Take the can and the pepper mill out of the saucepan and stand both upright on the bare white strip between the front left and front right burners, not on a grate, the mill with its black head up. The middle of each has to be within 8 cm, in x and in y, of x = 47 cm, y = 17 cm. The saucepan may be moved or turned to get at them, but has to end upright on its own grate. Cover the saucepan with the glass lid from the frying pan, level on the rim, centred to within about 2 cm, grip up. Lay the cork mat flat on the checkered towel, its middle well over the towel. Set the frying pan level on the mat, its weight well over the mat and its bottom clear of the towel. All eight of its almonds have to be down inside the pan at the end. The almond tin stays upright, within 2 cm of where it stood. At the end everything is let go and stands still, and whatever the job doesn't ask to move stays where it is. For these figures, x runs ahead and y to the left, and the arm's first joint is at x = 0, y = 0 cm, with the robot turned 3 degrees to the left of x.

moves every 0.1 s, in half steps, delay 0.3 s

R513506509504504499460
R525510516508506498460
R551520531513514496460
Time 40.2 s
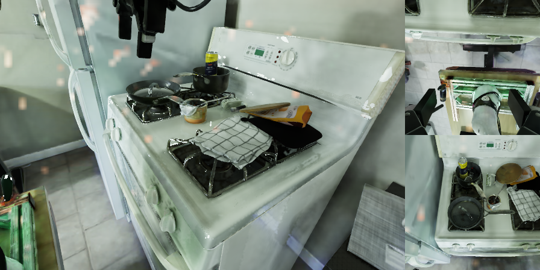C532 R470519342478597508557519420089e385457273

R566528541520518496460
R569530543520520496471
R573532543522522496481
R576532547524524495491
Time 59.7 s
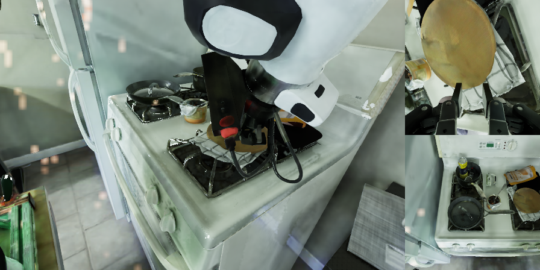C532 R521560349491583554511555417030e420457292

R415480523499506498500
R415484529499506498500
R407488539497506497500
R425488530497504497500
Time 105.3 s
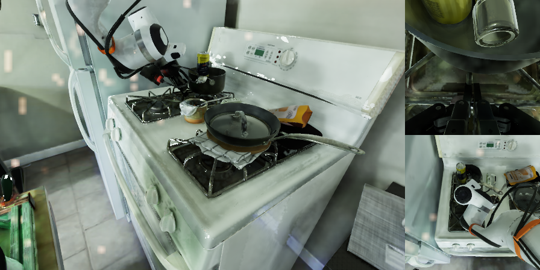C532 R485580457541586529558500419008e423477338

R504502499
R504502499
R504502499
R504502499
R504502499501500498527
R504502499501500498527
R506500500501500498525
R512484511505502496515
R516474518507500496505
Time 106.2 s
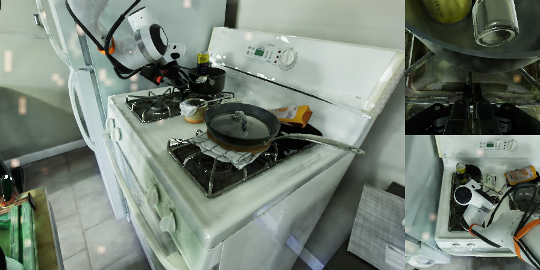C532 R485582456540587529559499419014e423477338

R514474519507500496500
R511480516
R507488510
R504496507
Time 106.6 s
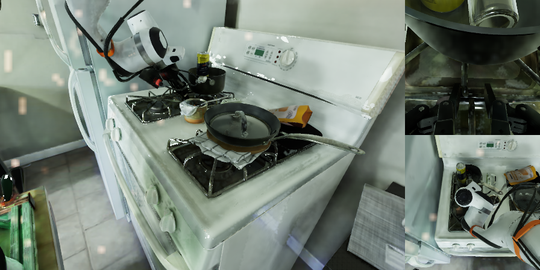C532 R485583455541587528558499419035e423477338

R501502504
R501504502
R501506502
R496494499
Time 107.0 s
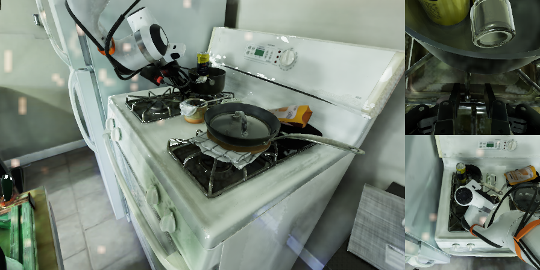C532 R486580456542586530558500419035e423476337

R493482496
R482452489
R471426479
R465402473
R458390462495498504500
R470384469493490504540
R486384479491480505540
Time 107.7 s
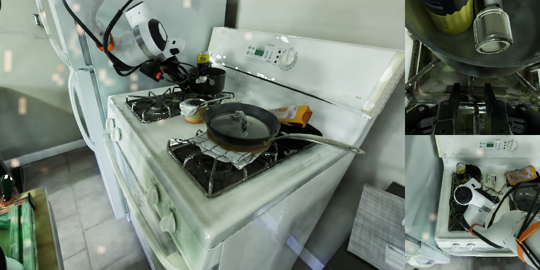C532 R485574457543585532558501419035e422474335

R516382499491468505540
R541382519491458505540
R559382539493452506531
R568386553493448506521
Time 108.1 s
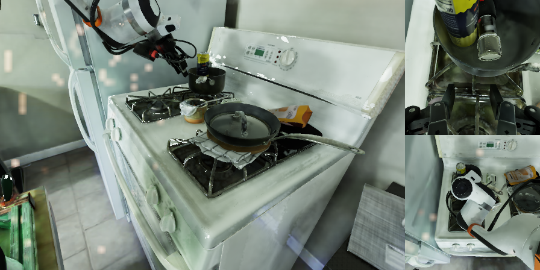C532 R483556457542584534562501422053e419469329

R562412561493452506511
R558440571495454506500
R539482564495466506500
R524510553498474507500
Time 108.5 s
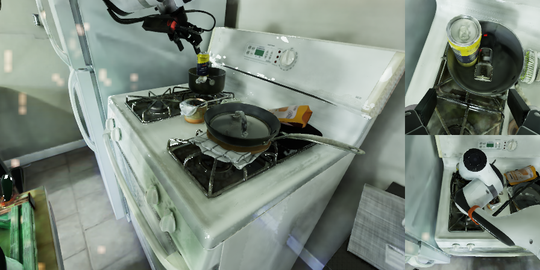C532 R492536460534585540577499436088e422469327

R512524542498482507500
R503524530498486507500
R500514521498490507500
R496508514498492507500
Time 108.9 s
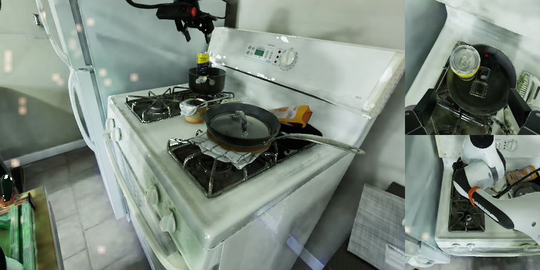C532 R499530466528586543585498448089e428474331

R494504508500492506500
R493504506500492506500
R493504504498494507500
R493506504498494509500
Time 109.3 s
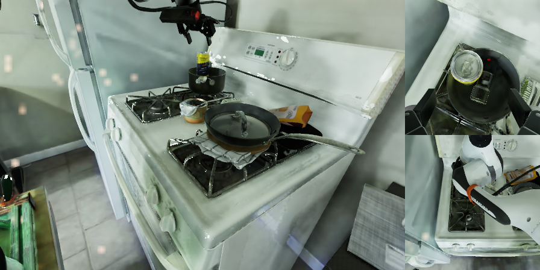C532 R500532469527586543587498450089e430476333

R495504504500496506500
R499504502
R501504502
hold
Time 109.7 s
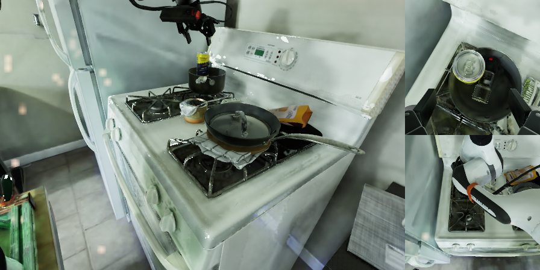C532 R499532469525587543587499451089e430477334

hold
hold
hold
hold
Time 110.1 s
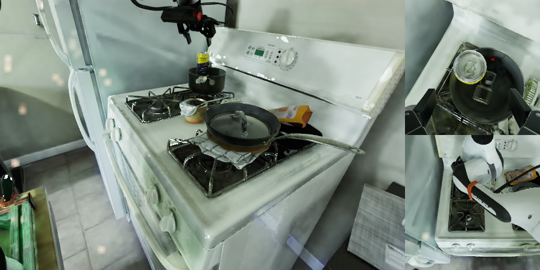C532 R499533470523587544588500452089e431478334

R506524513
R510550528
R513556532
R516564541
R520564548
R520556548
R522548546502500493500
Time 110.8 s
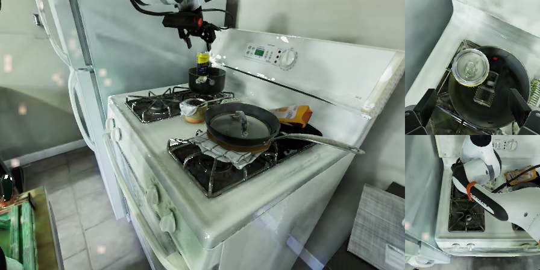C532 R499539471522588543588501452089e432480336

R519534538504500493500
R519520530504500491500
R517508522504500491500
R513500515502500491500
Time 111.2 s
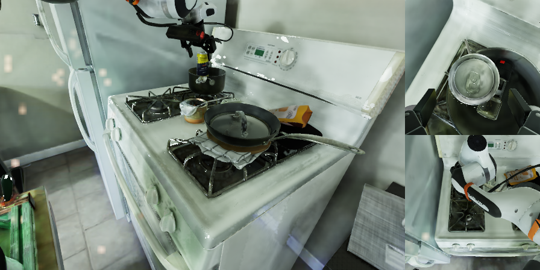C532 R500548476520588542588503453089e435486341

R512496511502500491500
R509496510502500491500
R509498508502500491460
R508498506500500492460
